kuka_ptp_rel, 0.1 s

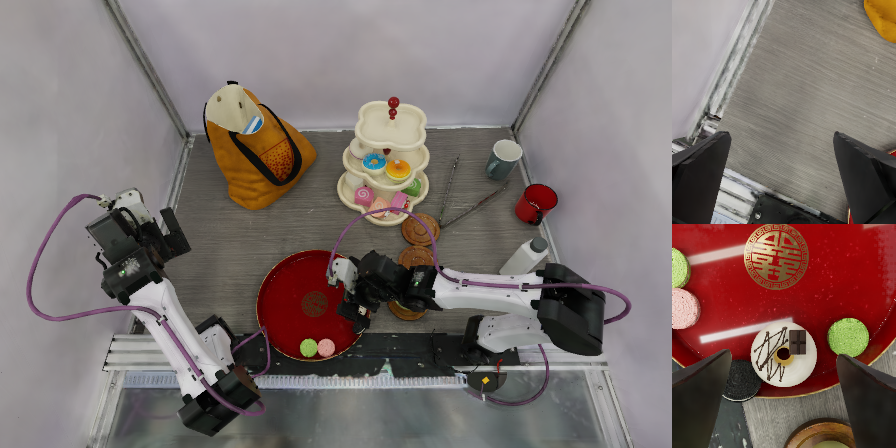R joints 66 72 35 -9 -7 -8, 110 -7 81, 16 69 -71, 98 -22 1, 86. L joints 39 44 60 -56 10 9, 180 419 250, 69 33 -64, 42 -91 -1, 86. Camera -185 -6 963, 50 4 -86, 1 -100 -4

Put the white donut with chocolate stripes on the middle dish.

R: PTP_REL {A1 -0.05, A2 1.26, A3 -1.23, A4 3.00, A5 -0.59, A6 -0.59}
R: GRIP(86.4)
L: PTP_REL {A1 -0.07, A2 -0.02, A3 -0.05, A4 0.04, A5 -0.06, A6 -0.05}
L: GRIP(85.9)
